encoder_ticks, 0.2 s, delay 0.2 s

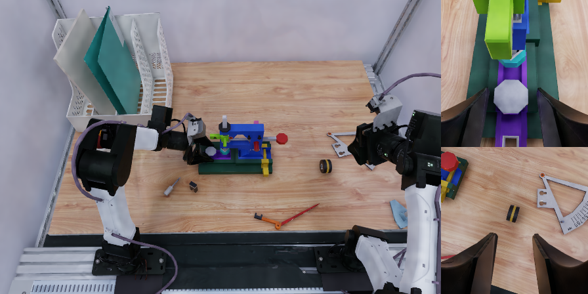R joints -16 45 56 -51 -27 -23, 228 -300 240, 78 26 -58, 34 -94 4, 38. L joints -12 107 52 2 68 53, 327 83 55, 1 -95 -30, -100 -1 -2, 49. Camera -200 51 920, 53 0 -85, -1 -100 -1
1870,2555,2688,1464,1739,1781,38,1907,3269,2635,2073,2821,2656,49

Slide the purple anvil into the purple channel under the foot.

1934,2592,2706,1457,1805,1838,0,1928,3273,2638,2029,2850,2730,49
